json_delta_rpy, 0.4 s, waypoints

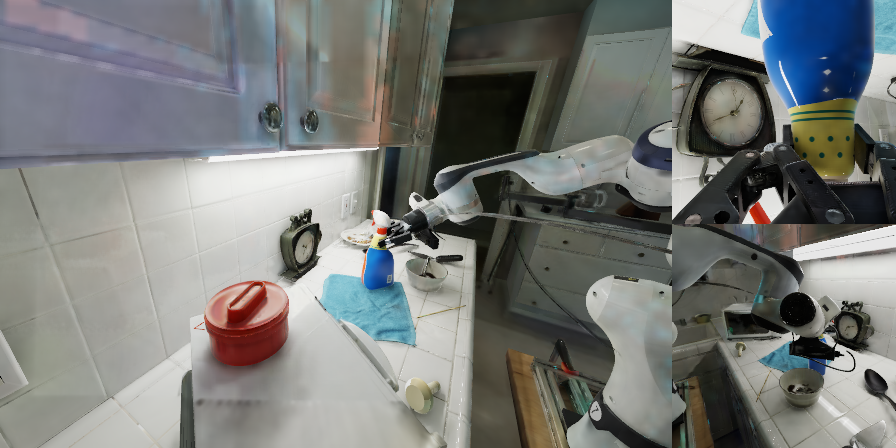R 590 -222 172, 69 57 -45, -63 77 1, 47. Camera 379 541 504, 42 -85 -34, -89 -45 4

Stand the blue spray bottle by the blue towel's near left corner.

{"arm": {"position": {"x": -1.1, "y": 0.2, "z": 33.9}, "rotation": {"roll": -0.4, "pitch": -0.3, "yaw": 0.3}, "grip": 0.07}}
